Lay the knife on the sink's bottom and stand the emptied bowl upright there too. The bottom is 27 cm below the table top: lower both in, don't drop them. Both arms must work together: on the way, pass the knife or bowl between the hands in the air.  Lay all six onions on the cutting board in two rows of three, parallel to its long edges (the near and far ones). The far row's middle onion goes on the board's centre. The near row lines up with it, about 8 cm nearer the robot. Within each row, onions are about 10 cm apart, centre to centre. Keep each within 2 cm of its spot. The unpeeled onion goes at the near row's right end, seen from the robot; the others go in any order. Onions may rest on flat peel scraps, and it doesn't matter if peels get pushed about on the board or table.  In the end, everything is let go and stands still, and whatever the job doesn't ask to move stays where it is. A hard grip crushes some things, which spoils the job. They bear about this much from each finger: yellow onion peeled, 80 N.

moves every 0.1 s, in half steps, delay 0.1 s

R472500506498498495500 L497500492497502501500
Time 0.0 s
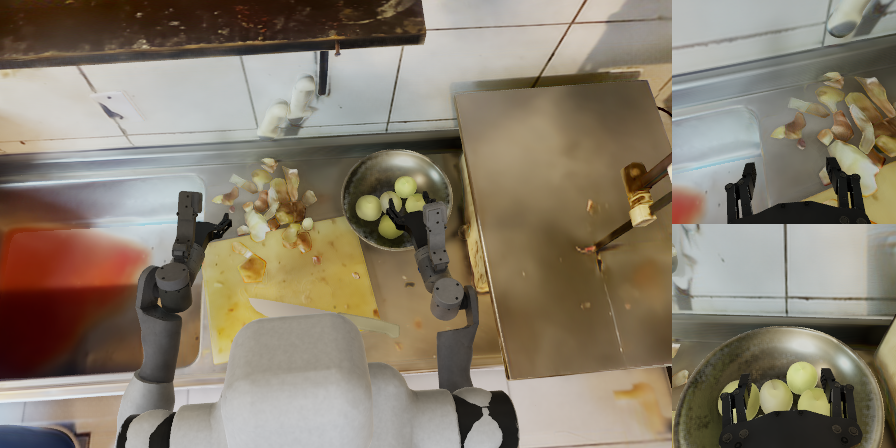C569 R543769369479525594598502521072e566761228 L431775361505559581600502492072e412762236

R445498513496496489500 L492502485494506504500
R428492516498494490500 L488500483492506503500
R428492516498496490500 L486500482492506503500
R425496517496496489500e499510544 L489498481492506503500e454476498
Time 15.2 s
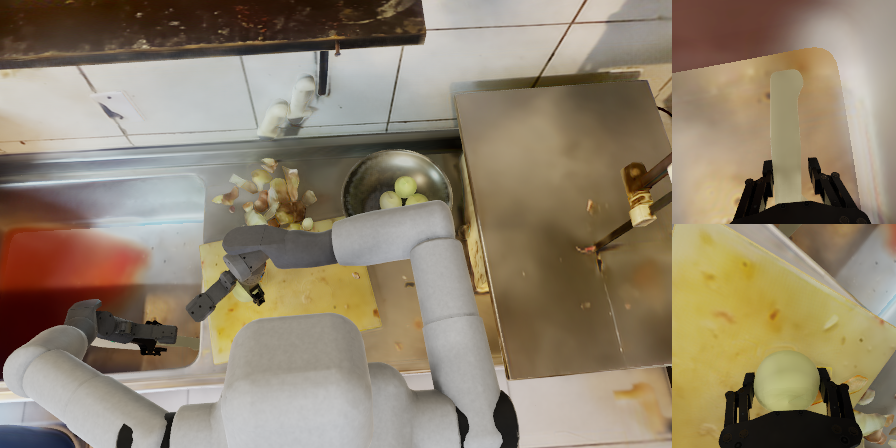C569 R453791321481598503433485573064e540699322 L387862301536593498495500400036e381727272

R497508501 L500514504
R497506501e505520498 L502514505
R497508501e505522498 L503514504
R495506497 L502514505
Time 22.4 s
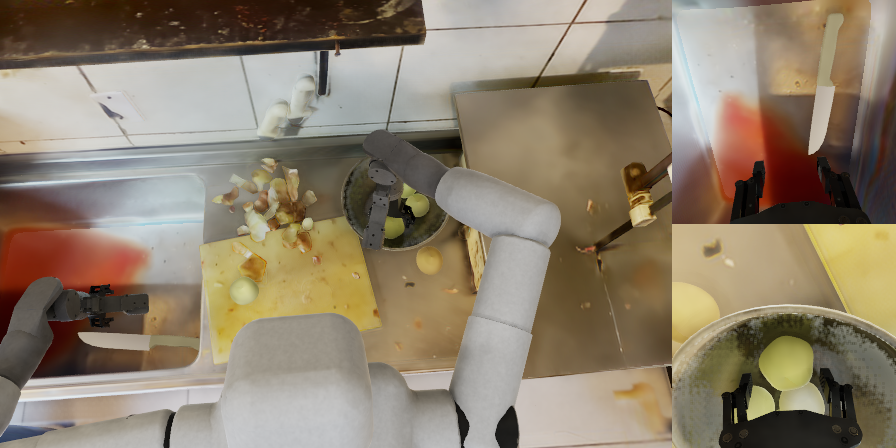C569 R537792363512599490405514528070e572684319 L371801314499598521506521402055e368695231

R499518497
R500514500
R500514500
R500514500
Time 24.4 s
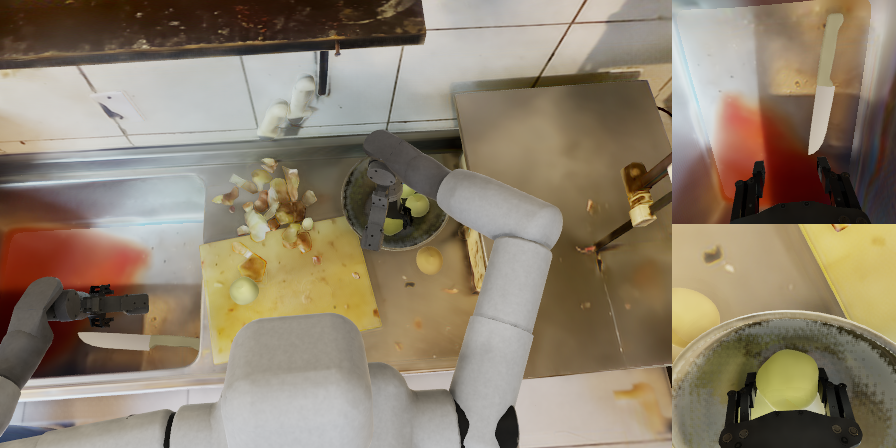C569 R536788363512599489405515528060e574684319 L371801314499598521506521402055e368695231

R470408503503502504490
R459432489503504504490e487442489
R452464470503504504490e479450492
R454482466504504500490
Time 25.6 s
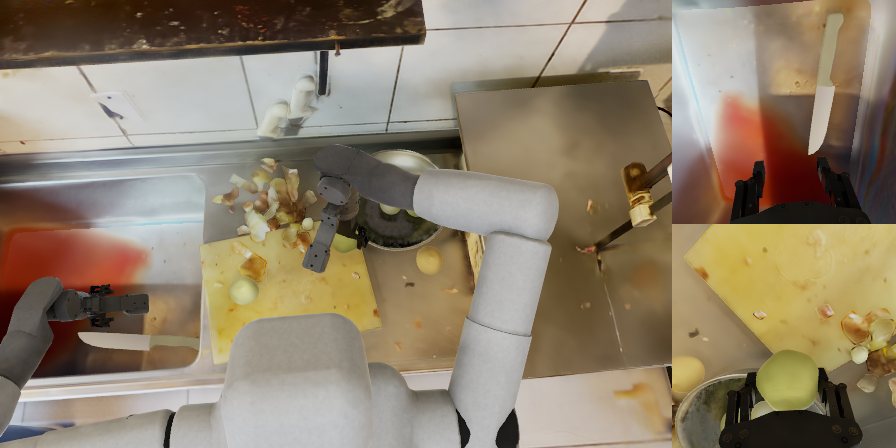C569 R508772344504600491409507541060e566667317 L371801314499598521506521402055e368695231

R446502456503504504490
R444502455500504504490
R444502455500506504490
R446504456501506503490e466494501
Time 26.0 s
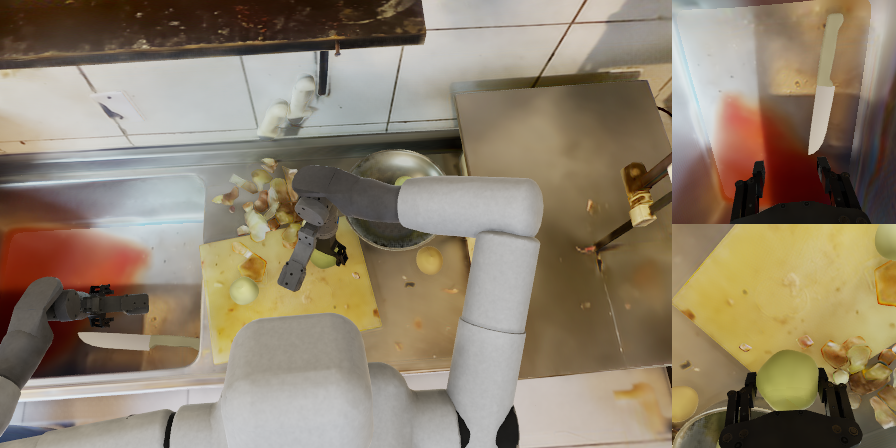C569 R497772335501600492411504545060e561666317 L371801314499598521506521402055e368695231

R445504453501504503490e465496503
R446502456503504504490
R444504455502506505490
R447504454500506504490
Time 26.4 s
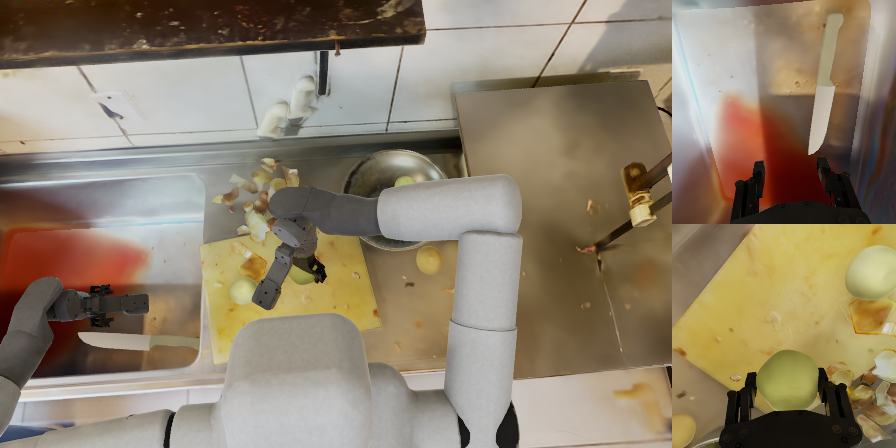C569 R486773326498600494413501550060e554667318 L371801314499598521506521402055e368695231

R447504454501504503490
R445504453501504503490
R443504452500506504490e472536511
R445504453502506505490e476542513
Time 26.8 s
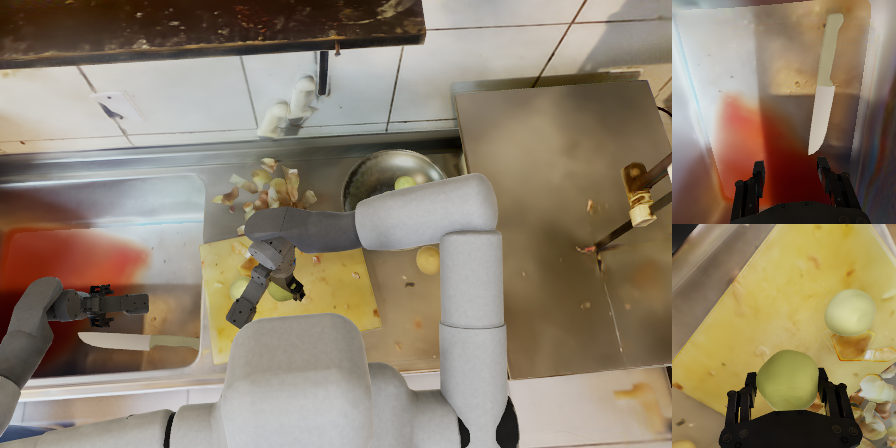C569 R475774317495600495416499554060e547669318 L371801314499598521506521402055e368695231

R445508449500506504490
R444510450500504504490
R450528457500504504490
R458542464499504502490e463562507
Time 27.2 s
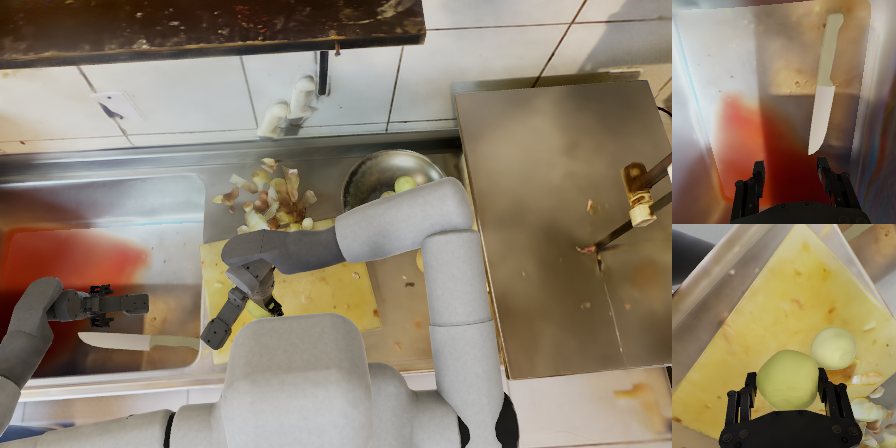C569 R464776308492600497419495558060e540676320 L371801314499598521506521402055e368695231

R471536472e477558506
R481536480497502501490
R488538492
R494538495
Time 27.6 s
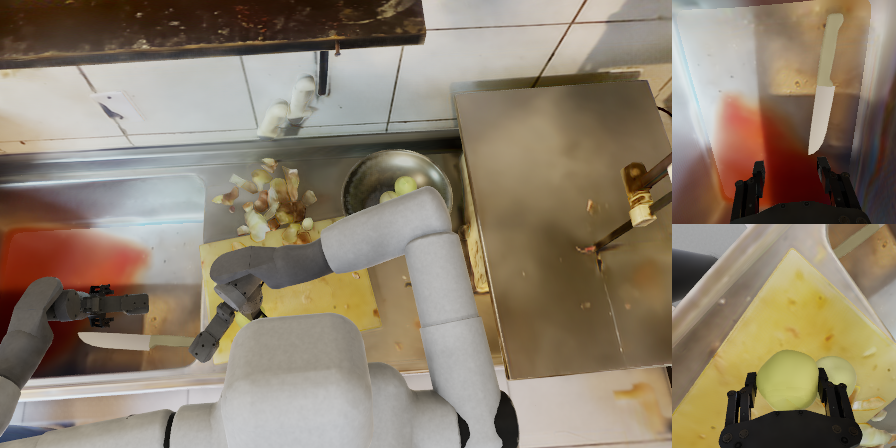C569 R458784303491600496420495560060e535687321 L371801314499598521506521402055e368695231

R495532496e499540502
R497526496e504542502
R497520492
R496516498
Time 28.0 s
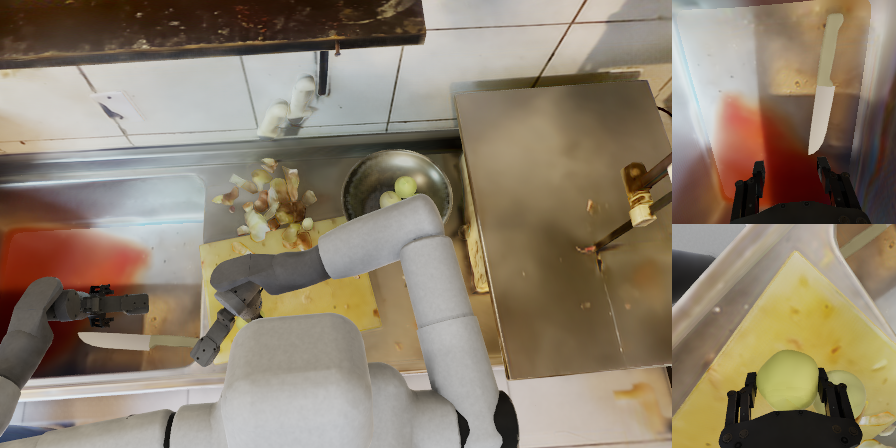C569 R457789302491600496420495559060e534693321 L371801314499598521506521402055e368695231

R497516501
R498516499
R496516498e504530500
R498512499e506532501
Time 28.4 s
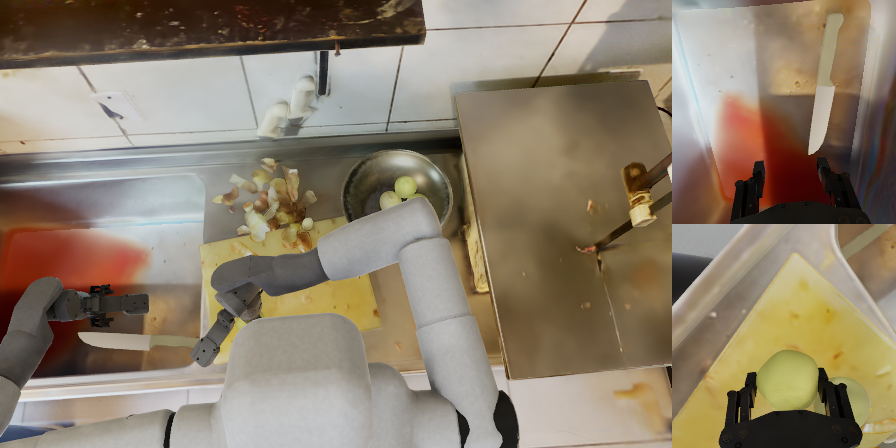C569 R457792302491600497420495559060e534695321 L371801314499598521506521402055e368695231

R498506495
hold
hold
hold
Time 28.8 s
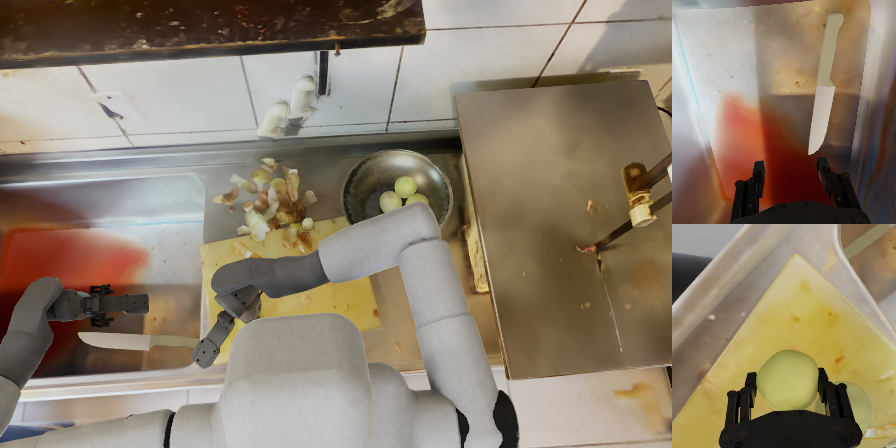C569 R457793302491600496420495559060e534699321 L371801314499598521506521402055e368695231

hold
R500500500499502502514
R500500500499502502512
R500500500500500500511
hold
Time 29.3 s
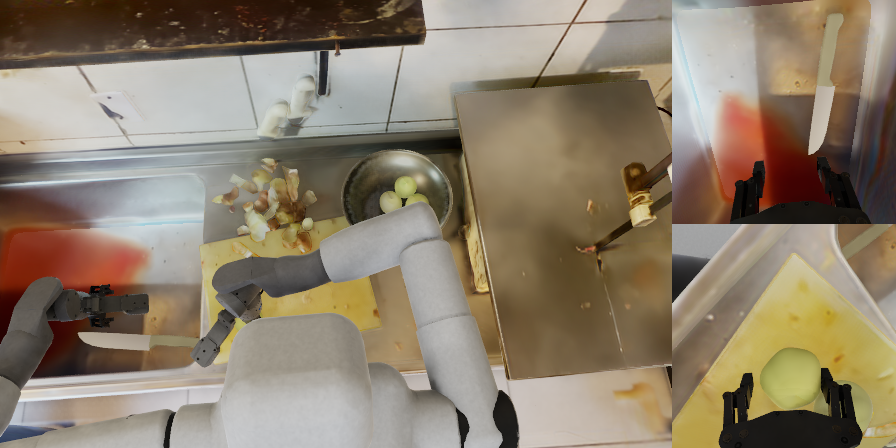C569 R457793302491599496420495560069e535699321 L371801314499598521506521402055e368695231

hold
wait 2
R504462502
R507426504
R517414520502504501500
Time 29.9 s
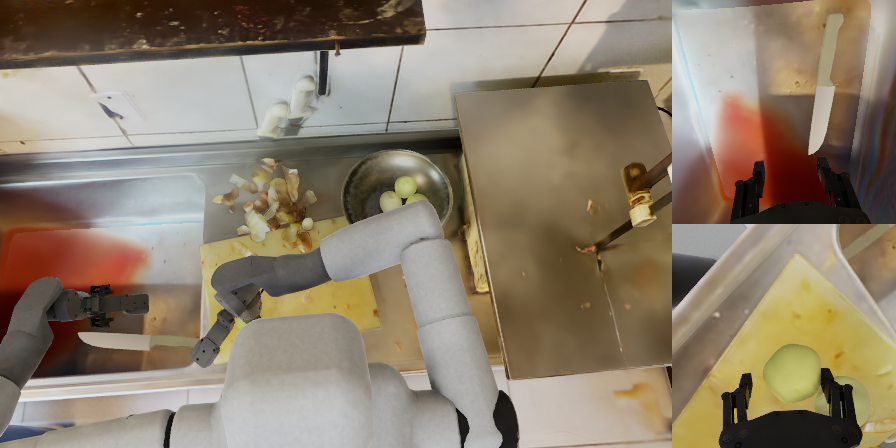C569 R457788302491600496420496560070e536696321 L371801314499598521506521402055e368695231

R527422531503506499500
R540450542504510497500
R545474549504512497500
R551492550502514496500
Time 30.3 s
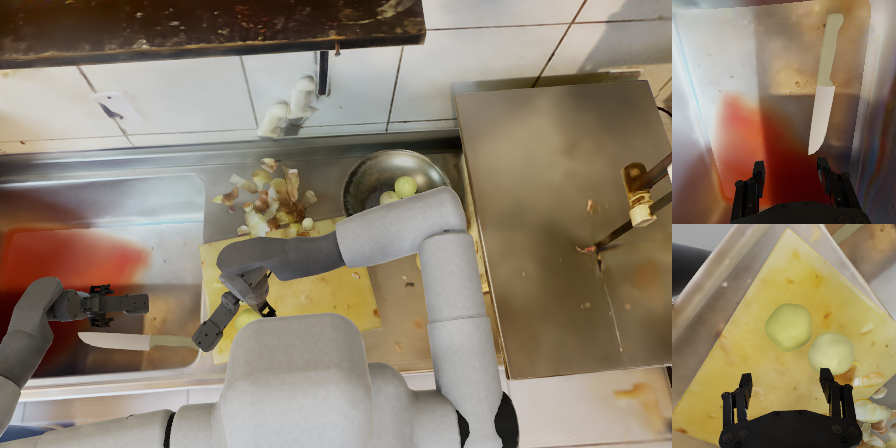C569 R465775309493600498424496565071e544687322 L371801314499598521506521402055e368695231

R551500550500514496500
R552502548500512496500
R553502551501514494500
R552502552503514495500
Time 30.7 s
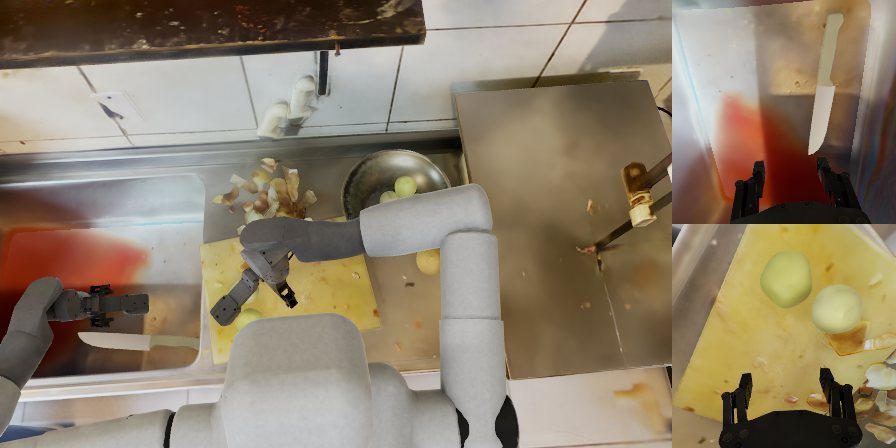C569 R474775318495600499430498571071e552685322 L371801314499598521506521402055e368695231

R551502554503514495500
R552502552501514494500
R552502552502514496500
R554502553502514496500e528474494
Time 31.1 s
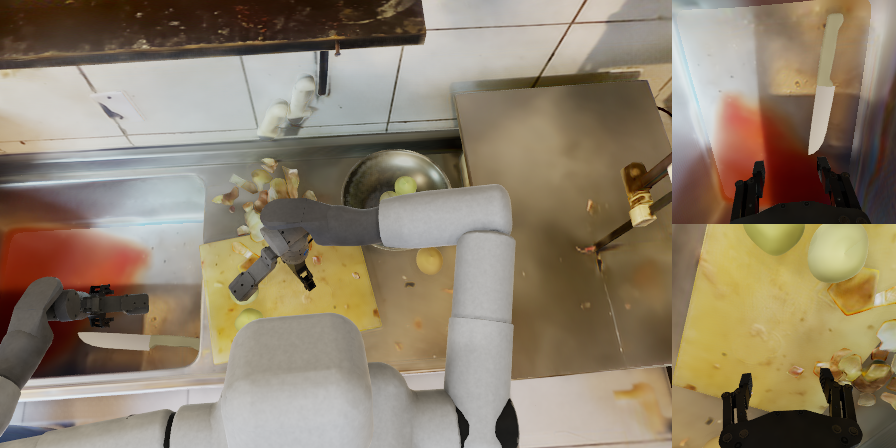C569 R484775328499600500437499577071e559683322 L371801314499598521506521402055e368695231

R554502553503514495500e521472493
R554500558504514493500
R552502552503514495500
R554502553502514496500
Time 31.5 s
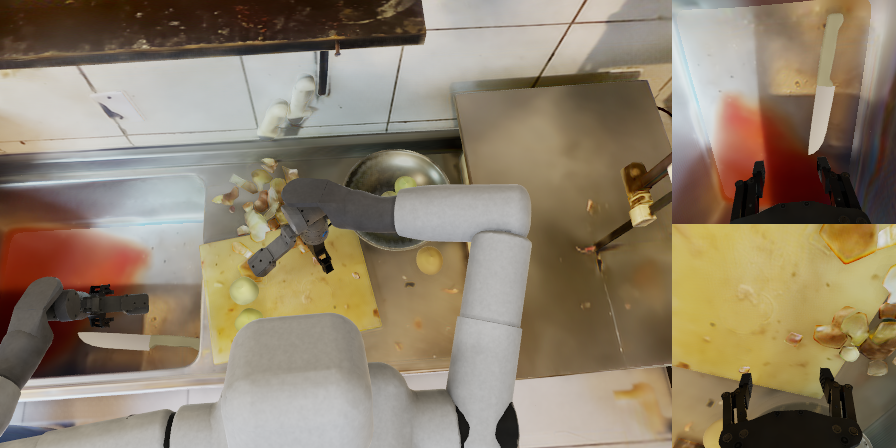C569 R496776340503600502445500584071e564679320 L371801314499598521506521402055e368695231

R555502551500514496500
R554502553503514495500e512482495
R552502552503514495500e507482495
R554500553503514495500
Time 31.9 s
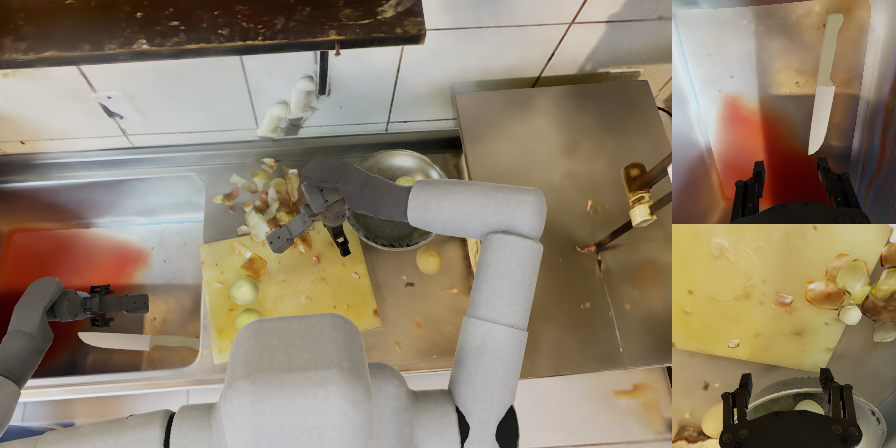C569 R505776349506600502453501588071e567678320 L371801314499598521506521402055e368695231

R555502551501514494500
R555502551501514494500
R554502553502514496500
R553502551502514496500
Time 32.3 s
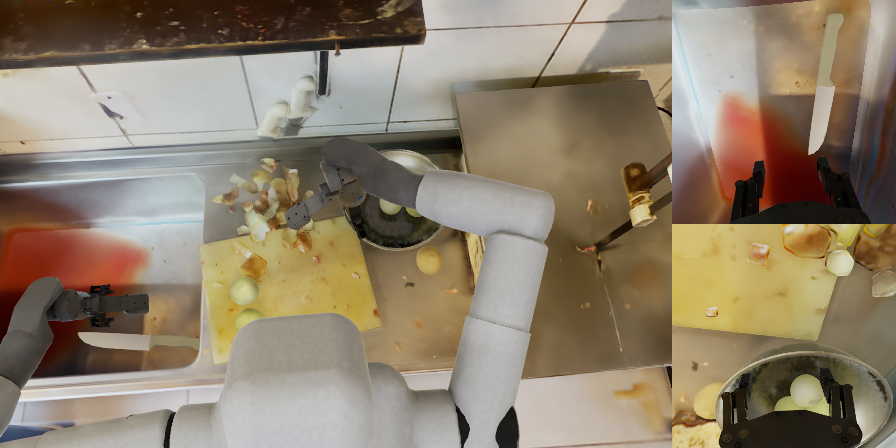C569 R516776359509600502461502592071e569677319 L371801314499598521506521402055e368695231

R554504549501514494500e494492499
R549504546501512494500e489490499
R532500534502508496500
R526500524501508498500
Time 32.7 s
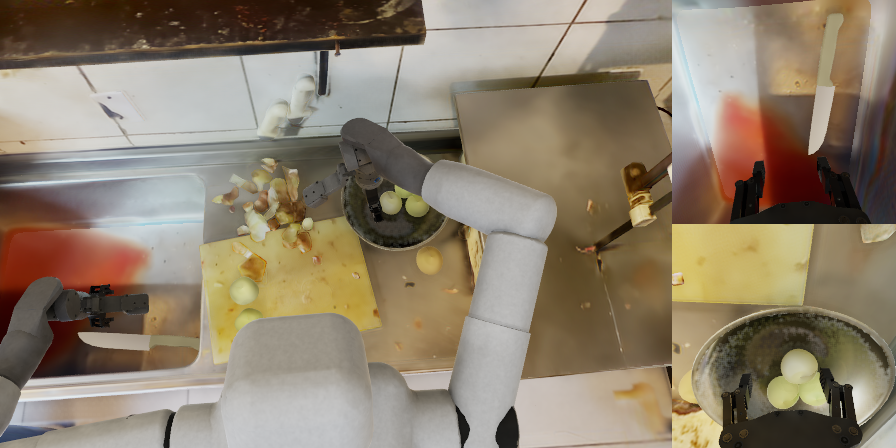C569 R526777369513599502470502595071e568676319 L371801314499598521506521402055e368695231

R527502522501506498500
R527504522501506498500
R522504518499506497500
R518502513
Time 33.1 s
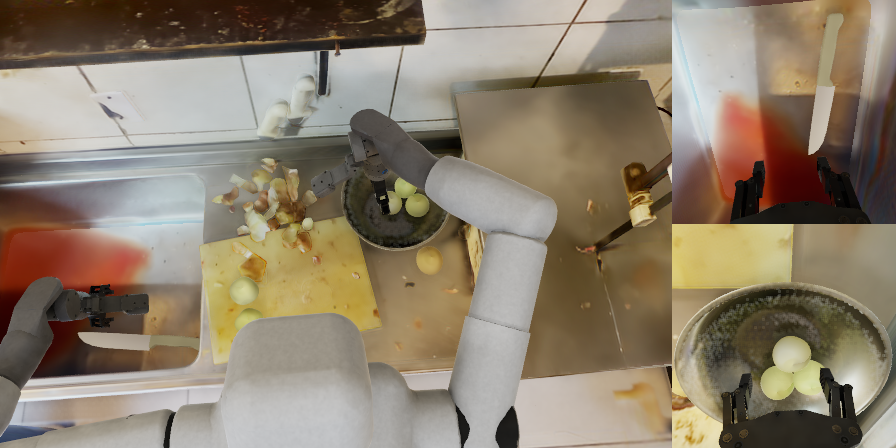C569 R530777373514599502474502596071e568677319 L371801314499598521506521402055e368695231

R513502511501502498500
R513502511501504498500
R513504511
R512504508
